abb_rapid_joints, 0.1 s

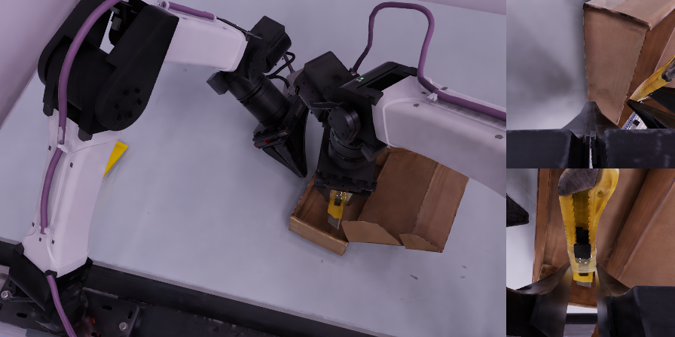R joints 47 113 83 -52 11 45, 261 -32 58, 25 -2 -97, 2 -100 3, 25. L joints -23 128 83 -36 48 -14, 311 34 28, -19 -73 -65, -13 -64 76, 0. Camera -112 3 723, 49 13 -86, 25 -97 0
T_ROB_R: MoveAbsJ [46.9,112.7,83.2,-51.7,11.0,45.0], vmax, fine, tool0;
T_ROB_R: g_MoveTo 24.6;
T_ROB_L: MoveAbsJ [-22.9,127.7,82.7,-36.2,48.4,-13.9], vmax, fine, tool0;
T_ROB_L: g_MoveTo 0.0;

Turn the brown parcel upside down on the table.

T_ROB_R: MoveAbsJ [47.0,114.4,77.8,-43.8,10.4,45.2], vmax, fine, tool0;
T_ROB_R: g_MoveTo 0.0;
